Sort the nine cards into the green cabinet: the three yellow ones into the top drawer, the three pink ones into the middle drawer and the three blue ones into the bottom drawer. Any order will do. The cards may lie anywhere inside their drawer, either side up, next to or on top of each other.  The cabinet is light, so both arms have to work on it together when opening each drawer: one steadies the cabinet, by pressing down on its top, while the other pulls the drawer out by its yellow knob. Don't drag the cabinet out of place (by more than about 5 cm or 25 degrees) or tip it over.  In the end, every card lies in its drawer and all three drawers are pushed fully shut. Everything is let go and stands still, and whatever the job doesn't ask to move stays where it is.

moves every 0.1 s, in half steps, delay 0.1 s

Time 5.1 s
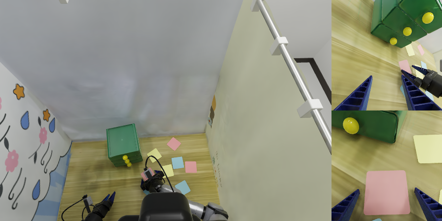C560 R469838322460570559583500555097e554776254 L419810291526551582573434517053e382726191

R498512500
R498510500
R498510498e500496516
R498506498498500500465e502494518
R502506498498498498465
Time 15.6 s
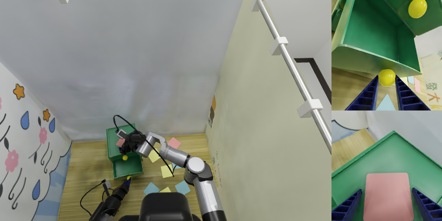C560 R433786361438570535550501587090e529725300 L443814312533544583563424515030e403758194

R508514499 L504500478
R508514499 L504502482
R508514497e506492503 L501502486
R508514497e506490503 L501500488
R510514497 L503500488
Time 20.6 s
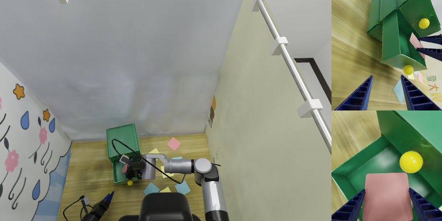C560 R441805327445581521543505590077e540732300 L418810292533545583564424515052e374723202

R496524504
R494526503
R496524502
R498520502
R496518502
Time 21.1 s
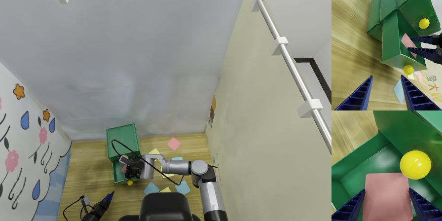C560 R439811328445581521543505590077e537735299 L418810292533545583564424515052e374723202

R498518500
R500516500
R498514500
R498514500
R498514500
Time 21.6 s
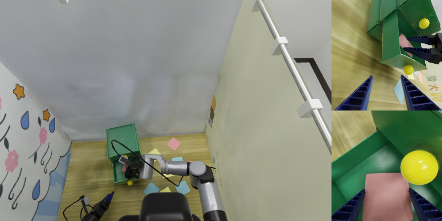C560 R438814329445581522543505590077e535736298 L418810292533545583564424515052e374723202

R500512498
R500508498500500500514
R500506496500500500508
R500504496e500494502
R500504496e500492504
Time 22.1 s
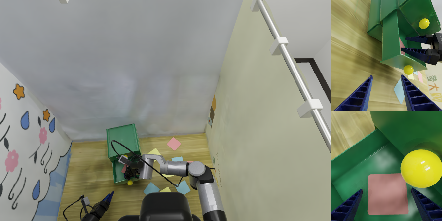C560 R438815329445581522543505590086e534737298 L418810292533545583564424515052e374723202

hold
hold
hold
hold
hold
hold
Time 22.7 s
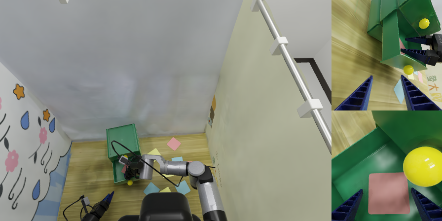C560 R438815329445581522543505590086e535736298 L418810292533545583564424515052e374723202

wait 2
R509476495
R517452490
R522426484
R524414480
R527426487
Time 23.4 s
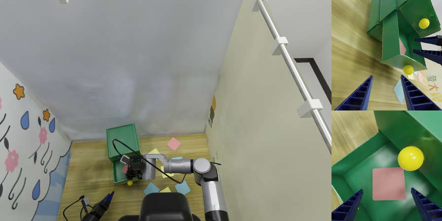C560 R442805326446581522544505590086e541731300 L418810292533545583564424515052e374723202

R529444491500500502500
R548470505500506500500
R559486516502508500500
R559496516502508500500e553510491
R557506515500508500512e551518489
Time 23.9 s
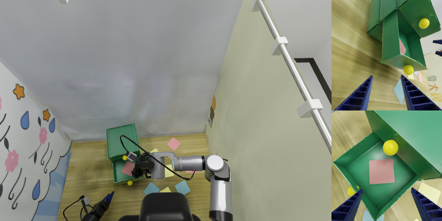C560 R454795328446581525548505588086e553725302 L418810292533545583564424515052e374723202

R560512522500508500512
R566516526502510498506
R543510516502506500500
R539516516500506500500
R550522527500508500500
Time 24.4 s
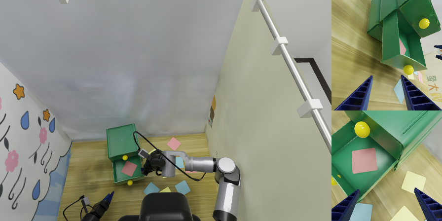C560 R468797333449581530554504584097e565727299 L418810292533545583564424515052e374723202

R561528534500508500500
R544520522
R542524524500506500500e524518484
R545528532502508500500e526522480
R556534540502510500500
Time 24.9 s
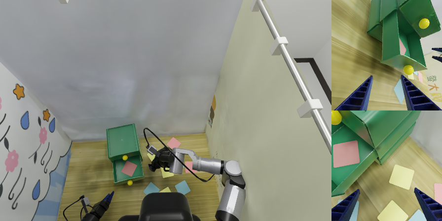C560 R480803340450580533558503581097e572729295 L418810292533545583564424515052e374723202

R538522526502506500500
R540524528500508500500
R543530534502506502500
R556538542502508500500
R540530526500506500500
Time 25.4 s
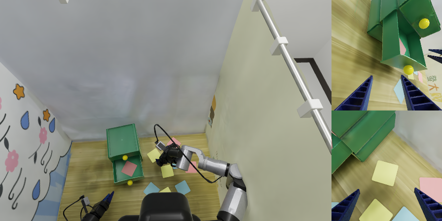C560 R491809349451579538563502578097e577731292 L418810292533545583564424515052e374723202

R538528526500506500500
R545534534500508500500
R556542542500510500500
R538530528500506500500
R536530526500506500500
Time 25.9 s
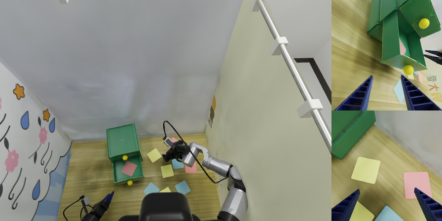C560 R502817358453578541567502574097e579734290 L418810292533545583564424515052e374723202

R539534534502506500500
R553544537502508500500
R534532523e495524491
R530530521500506500500
R524526522
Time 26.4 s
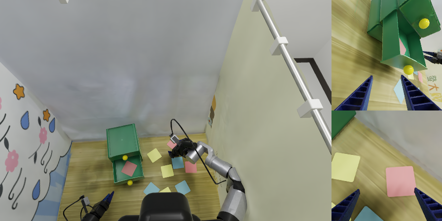C560 R512824366454577545571501571097e578737289 L418810292533545583564424515052e374723202

R528526521500504500500
R522522518500506500500
R517518514
R509518507
R506518505
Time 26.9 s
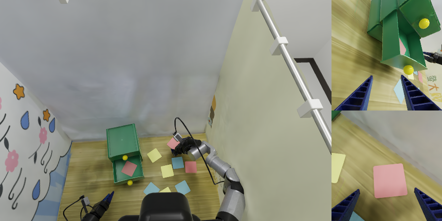C560 R517829371456577546573501569097e575741289 L418810292533545583564424515052e374723202

R502516500
R504514502
R502514502
R504514500
R504514500
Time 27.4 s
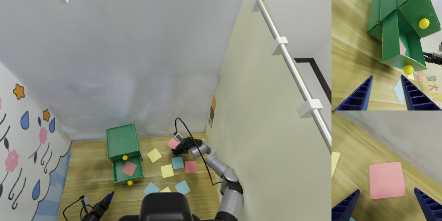C560 R518832372456577546573501569097e573743289 L418810292533545583564424515052e374723202

R502510500
R498506498
R498504498
R498504498
R498504498
R498504498
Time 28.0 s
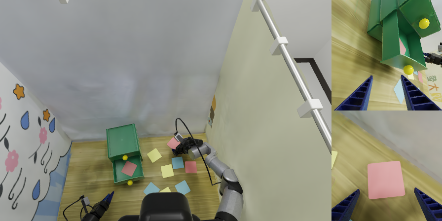C560 R519833372456577546573501568097e572743289 L418810292533545583564424515052e374723202

hold
hold
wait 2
R500512498
R500520498502502500500
R502522498
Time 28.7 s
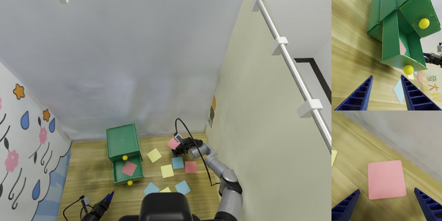C560 R518835372456576547573501568097e571744288 L418810292533545583564424515052e374723202

R502518498
R502510500
R500508502
R500510502
R500512500
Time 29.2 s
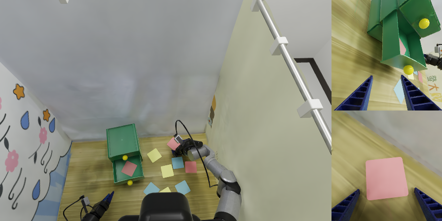C560 R518839371456576547573500568097e569747288 L418810292533545583564424515052e374723202

R502510500
R502510500
R502506500500500500465
R502506496498500500465
R503506494498500500479
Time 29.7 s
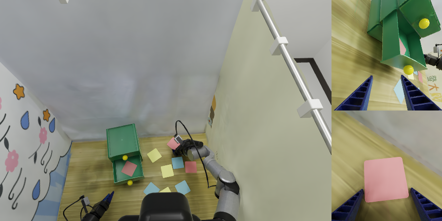C560 R518840372456576548573500568079e568748288 L418810292533545583564424515052e374723202

R501506494498500500488
R501506494498500500488
R501506494498500500488
R503506494
R503506494
R501506494
R501506494
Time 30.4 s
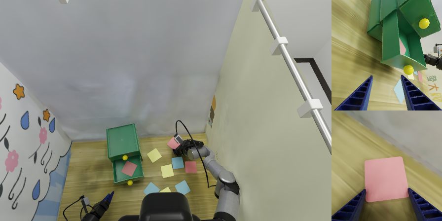C560 R518840372455576548574501568075e568748288 L418810292533545583564424515052e374723202

R501486494498500498506
R501464494
R491448491
R480442482504496500500
R458438454502494502500
R446430437502494504500
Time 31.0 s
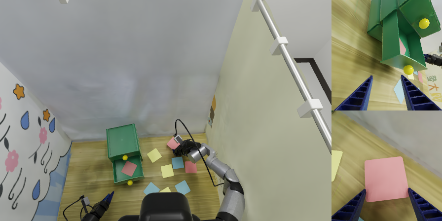C560 R517831368457577547574501567075e576741288 L418810292533545583564424515052e374723202

R433430425504492504500
R435434423504492504500
R442446432502494504500
R455454445502496502500e511510485
R461460450500496502500e507512487
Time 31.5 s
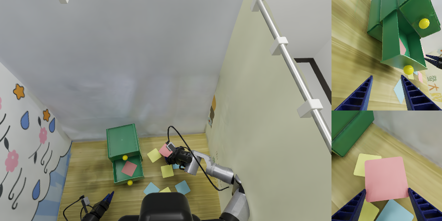C560 R503816350453575547572502570075e585737284 L418810292533545583564424515052e374723202

R471472467
R469472469502496504500
R462466458
R454462451500494502500
R467472469
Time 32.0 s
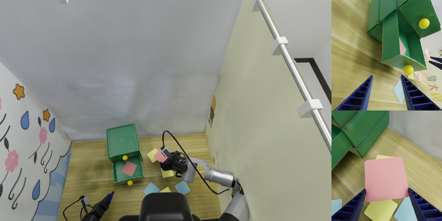C560 R494808339451575545570503571075e585739283 L418810292533545583564424515052e374723202

R466472473
R457466466500494500500
R444458456500490502500
R468472477
R464476476500494500500
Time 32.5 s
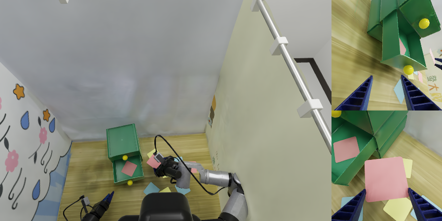C560 R485802330449575542567504574075e581740285 L418810292533545583564424515052e374723202

R454472472498492498500
R443468464498488500500
R445474471496486498500e454504524
R438478472494484495500e443502529
R447478485496490496500
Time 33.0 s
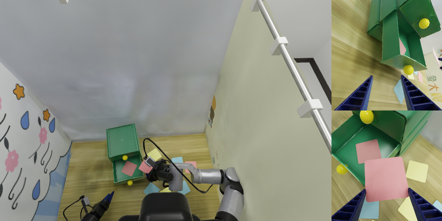C560 R473797322447578534560506580075e572740291 L418810292533545583564424515052e374723202

R447484491497488494500
R437488490495482491500
R452490495497486494500
R452498501497488494500
R440506498495484491500
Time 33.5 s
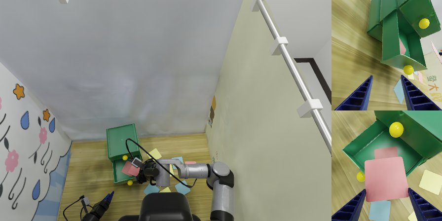C560 R458794318448582523550507586075e557738297 L418810292533545583564424515052e374723202

R460500500498490496500
R473514511500496498500
R464532515498494496500
R466540519
R477542526
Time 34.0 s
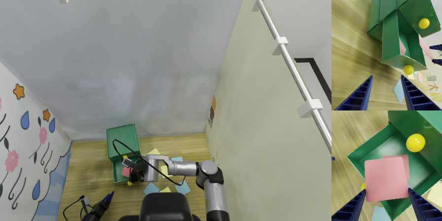C560 R447799319450585516543508590075e544737298 L418810292533545583564424515052e374723202

R486542525
R486540519
R493524511
R493520509
R491522513
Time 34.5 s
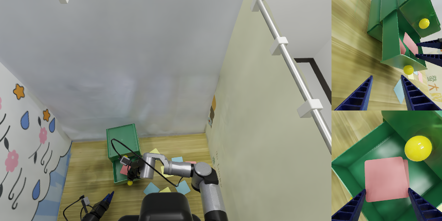C560 R444808323450585516543508590075e539740297 L418810292533545583564424515052e374723202

R493520509
R495514510
R493512507
R495512506
R495512506e495488506
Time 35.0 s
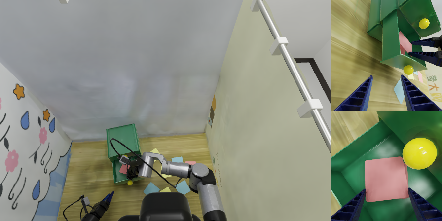C560 R442812326450585517543508590075e536741296 L418810292533545583564424515052e374723202

R495510506e495486506
R499506512
R497506508
R496504504
R498502502502500500514
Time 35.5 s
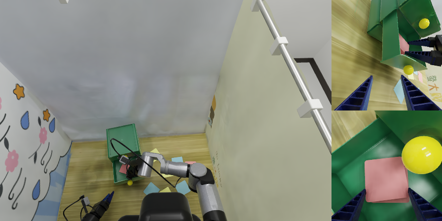C560 R441814327450585517543508590075e534740296 L418810292533545583564424515052e374723202

R498500502502500500511
R498498500500500500505
hold
hold
hold
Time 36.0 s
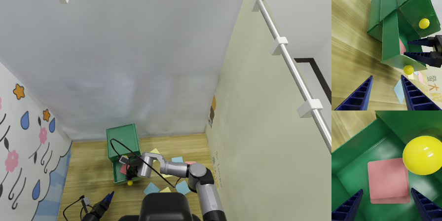C560 R441815327450585517543507590085e535740296 L418810292533545583564424515052e374723202

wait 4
R509480491
R518460482
R525434474
R529420467
R525430470
R523446474
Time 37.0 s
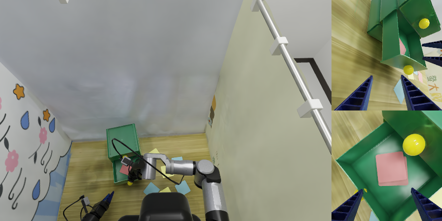C560 R447801321451585517544507590085e543735299 L418810292533545583564424515052e374723202

R544468484502510500500
R563482492502518500500
R545496492500512500500
R544504498500514500512
R560510502500520500512
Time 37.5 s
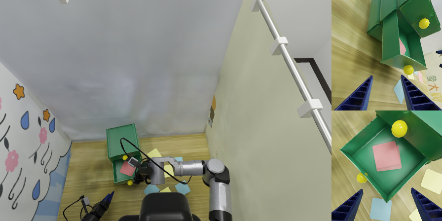C560 R458795318453585523553506585088e553733299 L418810292533545583564424515052e374723202

R574516503500522498507
R544512498500512500500e534520485
R544516498500514500500e532522481
R558516504500522500500
R570522505498524498500
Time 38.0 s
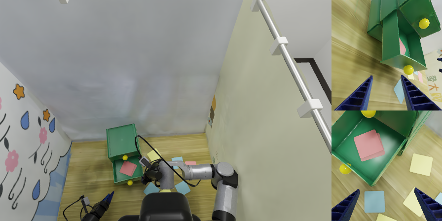C560 R473798320458585531567506574097e564737296 L418810292533545583564424515052e374723202

R542514502500512500500
R542516502500514498500
R558520504500520498500
R570528505498522498500
R544518500498514500500e526516476
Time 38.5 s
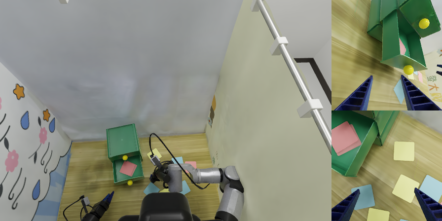C560 R487803322465586538579504561097e573739291 L418810292533545583564424515052e374723202

R542518500498514498500e524518476
R556522505498520498500
R569528509498524498500
R542516504500516500500
R540518502498514500500
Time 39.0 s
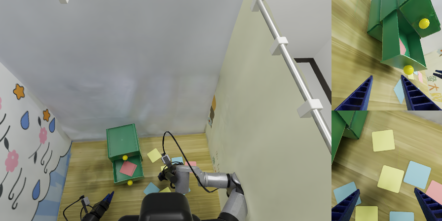C560 R501808324474587543588503547097e581741284 L418810292533545583564424515052e374723202

R556526505498520498500
R569532509498524496500
R544520504498516498500
R542522506498516500500
R555528511498520500500
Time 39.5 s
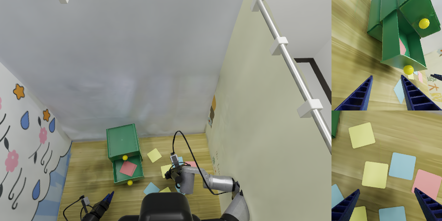C560 R513814325482587545594503533097e586742280 L418810292533545583564424515052e374723202

R569536511496524496500e521514468
R542522506496516498500e510514479
R540524504496516500500
R551532509496520500500
R566538508496522496500
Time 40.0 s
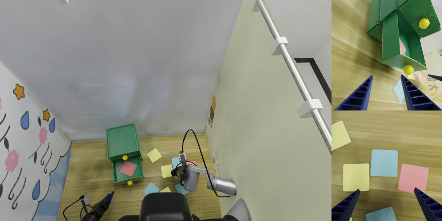C560 R526821328490589545599502517097e590744275 L418810292533545583564424515052e374723202

R544524506498514498500
R534522503498512500500
R536524505498514500500
R536524503496512498500
R530518505498510498500
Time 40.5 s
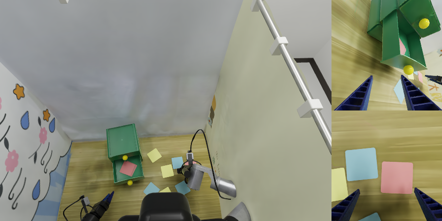C560 R537827329498590543600501503097e592745271 L418810292533545583564424515052e374723202

R520514502500508500500
R514514499
R510514501
R508514501498502500500
R506514499
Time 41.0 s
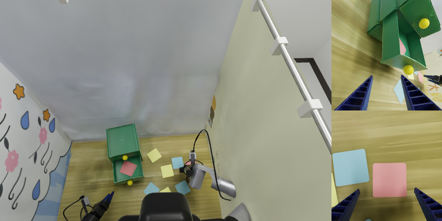C560 R540831330500590543600501499097e592746270 L418810292533545583564424515052e374723202

R502514496e495514491
R503516494500502500500e495516489
R504514496
R504508498
R502506498
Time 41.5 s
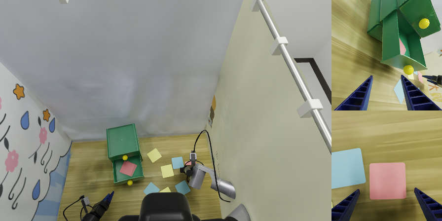C560 R541833330500590543600501497097e592747269 L418810292533545583564424515052e374723202

R500504496
R498504496
R498502496
R500502496
hold
hold
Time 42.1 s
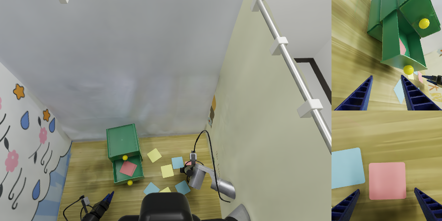C560 R541834330501590543600501497097e592748269 L418810292533545583564424515052e374723202

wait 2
R500512500
R500520500
R500522498
R500518500
R500512500
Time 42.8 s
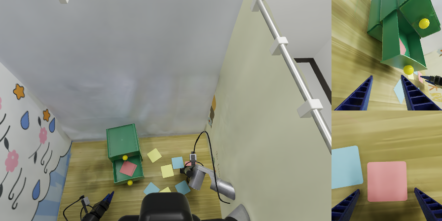C560 R541837330500590543600501498097e591749268 L418810292533545583564424515052e374723202

R500510498
R500510500
R498514500
R500514500
R500510498
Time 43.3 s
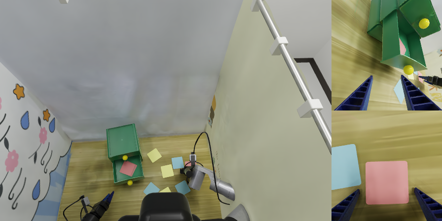C560 R542840330500590543600501498097e590750268 L418810292533545583564424515052e374723202

R500506500498500498465
R498504500498500500465
R500504498498500500479
R502502498500500500488
R502502498500500500488
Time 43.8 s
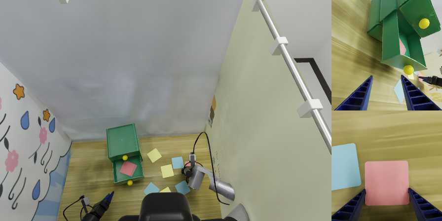C560 R541840330500590543600500498076e590751268 L418810292533545583564424515052e374723202

R502504498498500500487
R502504498
R502502498
R502502498
R502504498
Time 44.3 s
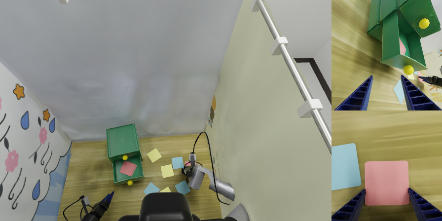C560 R541840330500590543600500498076e590750269 L418810292533545583564424515052e374723202

R502482498500502500506
R502462498
R482444504502494500500
R463440507506488503500
R433434504508476505500
R415432502508468505500
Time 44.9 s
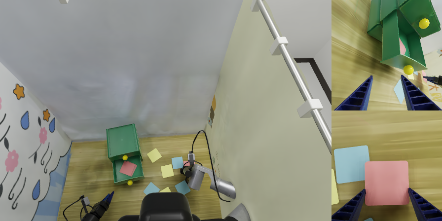C560 R537830329498590543600501504076e591747270 L418810292533545583564424515052e374723202

R415442502507470507500
R428456499506474505500e483506512
R434462498506476505500e481510512
R454472502504486504500
R456474502504486504500
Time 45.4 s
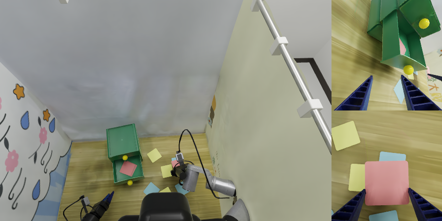C560 R519819328484588545596504528076e588746274 L418810292533545583564424515052e374723202

R440468498504480504500
R428462497503476506500
R454474500504484504500
R454476498504484502500
R440472494502478502500
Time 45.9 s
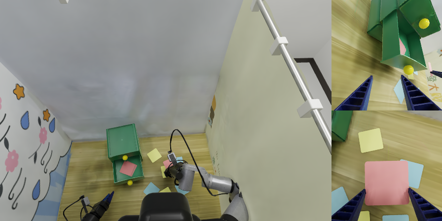C560 R507813328474586544590506542076e584746279 L418810292533545583564424515052e374723202

R428464495502476504500
R458476500502486504500
R458478498502486502500e477506512
R442474494500480502500e466504519
R430468495499478506500
